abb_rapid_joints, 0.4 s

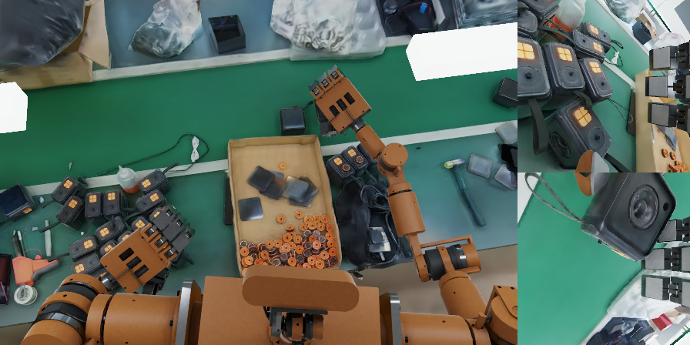R joints 139 -88 -110 -49 -81 -22 67, 721 -155 104, 18 -33 -92, -93 25 -27, 67, tips -129 -42 141, -182 -132 127, -145 -151 129, -119 -175 118. L joints -48 -106 -147 116 -129 -111 -59, 219 319 135, 34 9 -94, 94 -3 34, 78, tips -133 52 135, -172 141 127, -145 168 126, -120 193 114. Camera -46 55 1355, 39 2 -92, 6 -100 1
T_ROB_R: MoveAbsJ [139.3,-87.7,-110.2,-48.7,-81.1,-21.8,66.8], vmax, fine, tool0;
T_ROB_R: g_MoveTo 66.8;
T_ROB_R: Set_thumb [-129.0,-42.1,140.7];
T_ROB_R: Set_index [-182.2,-131.9,126.7];
T_ROB_R: Set_middle [-144.7,-150.9,129.0];
T_ROB_R: Set_ring [-118.5,-175.0,117.6];
T_ROB_L: MoveAbsJ [-48.4,-106.1,-147.1,116.0,-129.1,-111.3,-58.7], vmax, fine, tool0;
T_ROB_L: g_MoveTo 78.2;
T_ROB_L: Set_thumb [-133.4,52.0,134.6];
T_ROB_L: Set_index [-171.8,141.1,126.9];
T_ROB_L: Set_middle [-145.2,167.7,126.1];
T_ROB_L: Set_ring [-119.9,193.2,114.4];

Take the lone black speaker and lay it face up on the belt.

T_ROB_R: MoveAbsJ [139.1,-88.2,-109.9,-47.0,-79.6,-18.4,68.8], vmax, fine, tool0;
T_ROB_R: g_MoveTo 65.2;
T_ROB_R: Set_thumb [-129.5,-41.5,140.9];
T_ROB_R: Set_index [-182.1,-131.9,127.0];
T_ROB_R: Set_middle [-144.8,-150.9,128.9];
T_ROB_R: Set_ring [-118.8,-175.3,117.6];
T_ROB_L: g_MoveTo 77.4;
T_ROB_L: Set_thumb [-133.9,52.8,133.9];
T_ROB_L: Set_index [-171.4,140.8,127.3];
T_ROB_L: Set_middle [-145.7,168.2,126.0];
T_ROB_L: Set_ring [-120.3,193.6,114.3];
